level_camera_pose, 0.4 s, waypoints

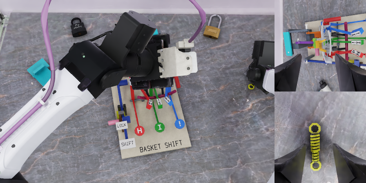R 426 842 437, 55 72 43, 64 -4 -77, 48. L 35 575 339, 60 70 39, 8 44 -90, 60. Camera 868, -1 91 42, 100 1 0
R607710359555572543564496423048 L509644335560570539508544410060

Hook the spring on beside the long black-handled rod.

R607711362553571546565500424049
